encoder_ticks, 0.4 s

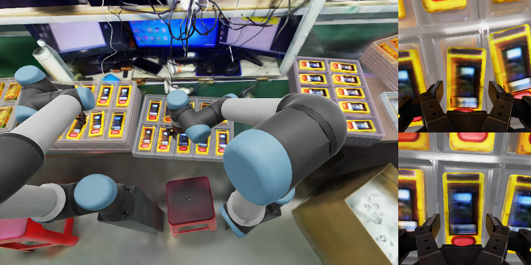R joints -148 -84 131 -137 -90 34, 274 26 59, 0 0 -100, -3 -100 0, 62. L joints -170 -99 132 -123 -90 19, 332 499 129, 0 -1 -100, -15 -99 1, 62. Camera -171 -40 925, 48 -1 -88, -3 -100 0
366,1088,3544,488,1026,2436,62,115,917,3553,647,1021,2262,62

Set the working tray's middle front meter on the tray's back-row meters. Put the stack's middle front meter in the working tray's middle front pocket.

366,1098,3547,476,1026,2436,62,117,928,3560,632,1021,2261,62
